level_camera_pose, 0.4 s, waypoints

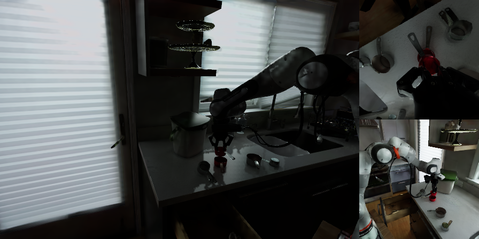R 241 447 896, 7 100 -2, -100 7 7, 33. Camera 537, 1 29 96, 100 -2 0
R560612474507600498400507507033

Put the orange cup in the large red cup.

R561620471508600500401507507049
